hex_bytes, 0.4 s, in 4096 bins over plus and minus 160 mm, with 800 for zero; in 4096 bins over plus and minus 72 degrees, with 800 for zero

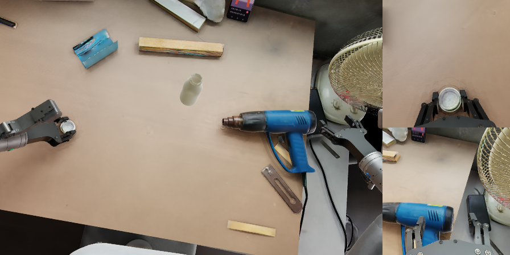R 504 757 234, -18 57 80, 98 0 22, 72. L -204 913 234, 60 71 37, 53 0 -85, 36. Camera 1127, 15 95 26, 99 -15 0

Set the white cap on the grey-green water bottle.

8716277D28748067BC0009D085C69D7478616EEFFF
